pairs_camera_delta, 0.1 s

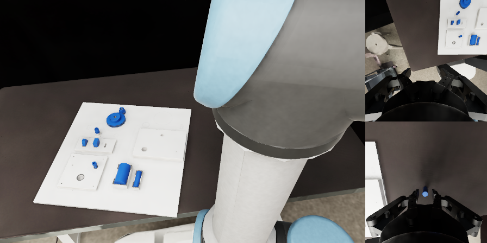R 159 46 844, 2 67 75, 99 7 -10, 38. L -491 56 586, 3 68 74, 99 7 -10, 85. Camera 708, -2 -68 -74

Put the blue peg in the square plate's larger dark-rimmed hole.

R: position x=+0 y=+5 z=+3 rotation rx=-0.6 ry=+0.0 rz=+0.1 grip=-6 | L: position x=+0 y=+0 z=+0 grip=-1
